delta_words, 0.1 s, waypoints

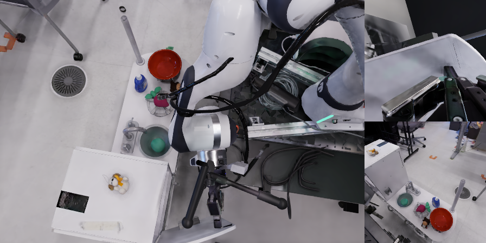R 105 855 -75, 8 18 -98, -29 -94 -20, 0. Camera 1221, 0 96 27, 100 0 0

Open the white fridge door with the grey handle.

R left 1 up 1 away 1 tipaway 1 open 1
